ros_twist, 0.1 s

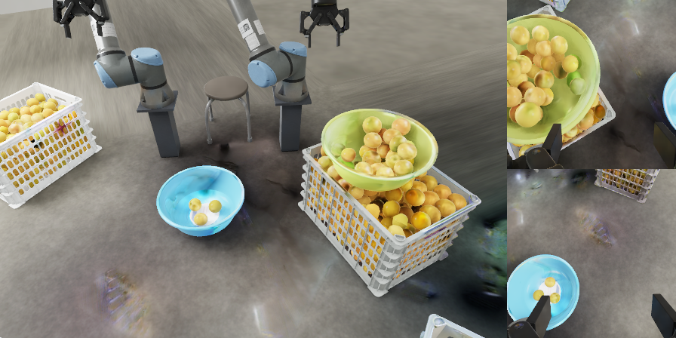R 371 -363 740, 51 2 -86, 0 -100 -2, 88. L 374 344 680, 45 0 -90, -6 -100 -4, 81. Camera 1393 104 1114, -74 1 -67, 4 100 -3

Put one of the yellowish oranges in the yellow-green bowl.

right_twist: {linear: {x: 0.000, y: 0.000, z: 0.000}, angular: {x: 0.00, y: 0.00, z: 0.00}}
right_gripper: {position: 0.088}
left_twist: {linear: {x: 0.021, y: -0.177, z: -0.232}, angular: {x: 0.11, y: 0.23, z: -0.51}}
left_gripper: {position: 0.080}
